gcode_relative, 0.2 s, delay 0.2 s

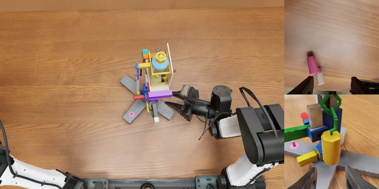R 301 -76 81, 39 88 -27, 92 -40 1, 35. L 142 533 92, -19 -20 -96, 33 -94 13, 45. Camera 21 36 913, 34 -1 -94, -2 -100 0

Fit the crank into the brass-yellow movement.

T1 G91 G1 X0.0 Y0.0 Z0.0 A0.0 B0.0 C0.0 S34.7
T2 G91 G1 X-4.9 Y8.5 Z-4.3 A1.1 B2.1 C4.2 S44.7
